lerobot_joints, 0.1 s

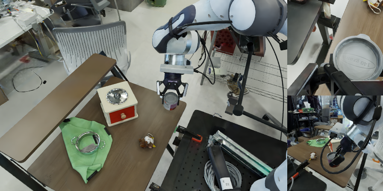R joints -35 42 1 -102 19 112 20, 458 -223 77, -24 55 -80, 92 40 0, 65. Camera 247 396 829, 33 -59 -74, -87 -49 0
{"j1.pos": -35.2, "j2.pos": 42.0, "j3.pos": 0.9, "j4.pos": -101.7, "j5.pos": 18.8, "j6.pos": 112.1, "j7.pos": 20.0, "grip.pos": 73}

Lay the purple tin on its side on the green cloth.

{"j1.pos": -23.8, "j2.pos": 23.4, "j3.pos": 0.5, "j4.pos": -129.3, "j5.pos": 21.2, "j6.pos": 141.3, "j7.pos": 36.6, "grip.pos": 28}
